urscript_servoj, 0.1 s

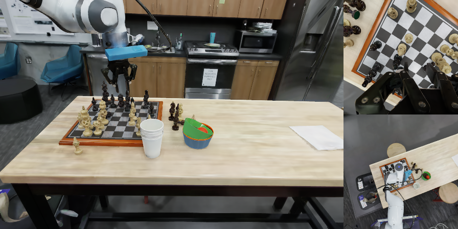R joints -4 7 -8 -107 0 118 -55, 597 -121 173, 3 -3 -100, -68 73 -4, 40. Camera -68 -456 467, 85 16 -49, 21 -98 3
servoj([-0.0626, 0.1274, -0.1379, -1.8740, 0.0021, 2.0657, -0.9614])
rq_move(139)

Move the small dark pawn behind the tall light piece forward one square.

servoj([-0.0796, 0.2766, -0.1289, -1.6960, 0.0487, 1.9993, -1.0517])
